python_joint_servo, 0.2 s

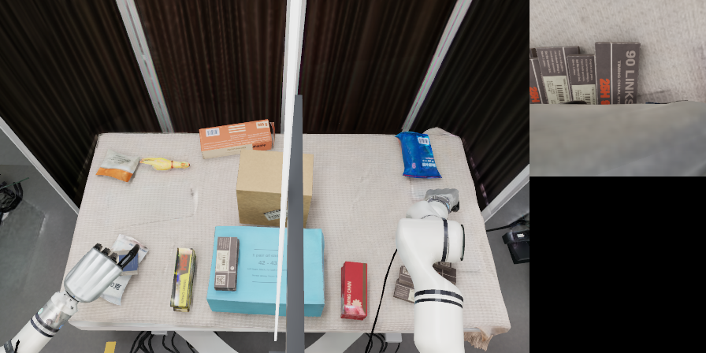R joints 83 -85 -44 -59 47 14 -56, 481 -419 52, -25 8 -97, 92 -29 -26, 67, tips -21 80 131, -34 135 145, -31 76 88, -43 78 70, -59 76 60. L joints 9 -88 -57 -47 -15 -95 170, 300 362 207, 56 -34 -76, 43 -66 61, 87, tips 2 72 139, 15 145 149, 19 75 87, 34 77 76, 49 78 63. Camera -33 17 1200, 49 2 -87, 3 -100 -1
right.servo_j([1.447, -1.479, -0.768, -1.037, 0.827, 0.242, -0.983])
right.gripper.move(0.067)
right.move_thumb(-0.021, 0.080, 0.131)
right.move_index(-0.034, 0.135, 0.145)
right.move_middle(-0.031, 0.076, 0.088)
right.move_ring(-0.043, 0.078, 0.070)
right.move_little(-0.059, 0.076, 0.060)
left.servo_j([0.156, -1.528, -0.987, -0.820, -0.254, -1.655, 2.969])
left.gripper.move(0.087)
left.move_thumb(0.002, 0.072, 0.139)
left.move_index(0.015, 0.145, 0.149)
left.move_middle(0.019, 0.075, 0.087)
left.move_ring(0.034, 0.077, 0.076)
left.move_little(0.049, 0.078, 0.063)

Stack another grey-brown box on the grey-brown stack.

right.servo_j([1.398, -1.532, -0.736, -0.999, 0.795, 0.279, -0.963])
right.gripper.move(0.073)
right.move_thumb(-0.021, 0.081, 0.131)
left.gripper.move(0.090)
left.move_thumb(0.002, 0.073, 0.139)
left.move_index(0.015, 0.144, 0.149)
